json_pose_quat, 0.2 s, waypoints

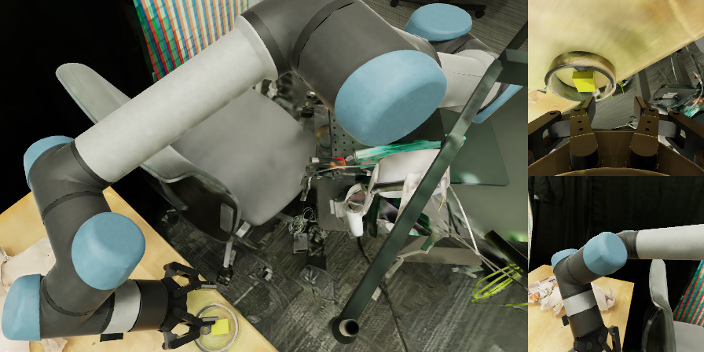R 423 557 35, -65 -15 -74, 18 -98 5, 45. Camera 320 628 689, 3 -46 -89, -100 -7 1
{"arm": {"position": [0.423, 0.557, 0.035], "rotation": [0.054, 0.930, 0.074, -0.356], "gripper": 0.045}}

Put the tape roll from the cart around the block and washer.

{"arm": {"position": [0.423, 0.558, 0.038], "rotation": [0.052, 0.931, 0.075, -0.354]}}
